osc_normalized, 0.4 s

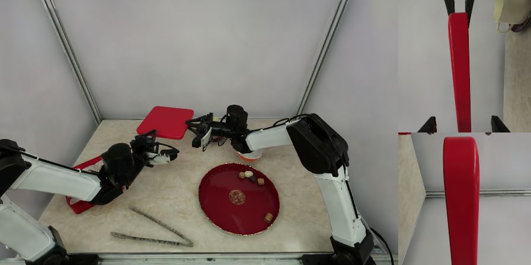R 425 41 212, 25 97 0, 0 0 100, 15. L 347 161 209, 95 -32 -3, -3 -1 -100, 50. Camera -166 0 666, 77 0 -64, 0 -100 -1

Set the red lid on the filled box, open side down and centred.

[0.000, 0.000, 0.000, 0.000, 0.000, 0.000, 1.00, 0.029, -0.011, -0.005, 0.000, 0.000, 0.000, -0.11]
